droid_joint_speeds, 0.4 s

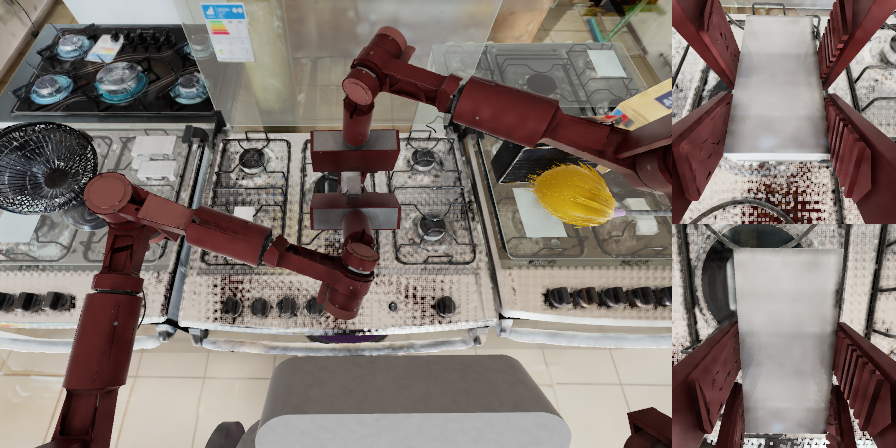R joints 43 102 -23 -52 118 80 58, 547 0 133, 17 0 -99, 0 -100 0, 44. L joints -26 92 7 -106 -49 97 -108, 512 0 129, 77 -1 -64, -1 -100 0, 44. Camera 113 37 756, 46 0 -89, -1 -100 0

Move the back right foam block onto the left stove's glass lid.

[0.01, 0.01, 0.02, 0.08, 0.01, 0.05, -0.05, 0.20, 0.00, 0.00, 0.00, 0.00, 0.00, 0.00, 0.00, 0.64]
